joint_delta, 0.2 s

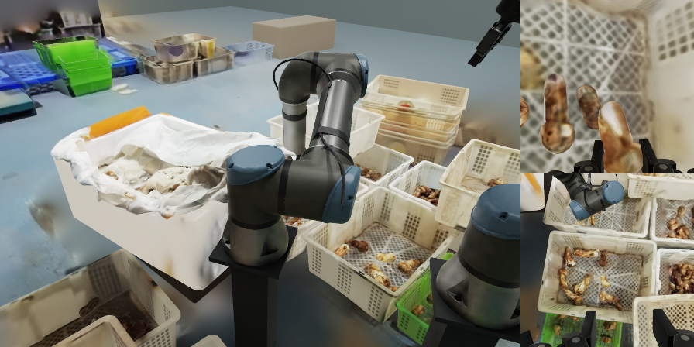R joints -81 -85 -98 -78 107 -59, 499 -206 752, 13 33 -93, 93 -36 0, 50. L joints -85 -164 -89 -15 120 -148, 632 286 104, -2 53 -85, 45 76 46, 33. Camera -580 16 979, 81 28 -52, 33 -94 0

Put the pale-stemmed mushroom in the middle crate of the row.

R500500500500500500499 L484425577486514477499
